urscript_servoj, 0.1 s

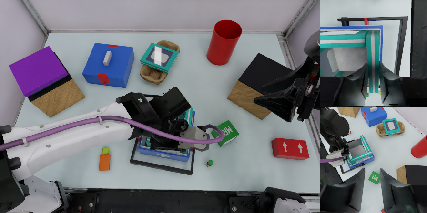R joints -12 58 76 -65 -58 -42, 223 -214 335, 52 76 -38, 83 -56 0, 34. L joints -58 100 75 -46 17 40, 174 -15 108, -7 -43 -90, -98 17 -1, 20. Camera 0 -2 707, 45 2 -89, 2 -100 -1
servoj([-0.2079, 1.0112, 1.3304, -1.1260, -1.0208, -0.7263]) # right
rq_move(157) # right
servoj([-1.0069, 1.7382, 1.3080, -0.8077, 0.3015, 0.6945]) # left
rq_move(197) # left

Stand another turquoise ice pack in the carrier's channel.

servoj([-1.0174, 1.7612, 1.3064, -0.7910, 0.2941, 0.6754]) # left
rq_move(255) # left
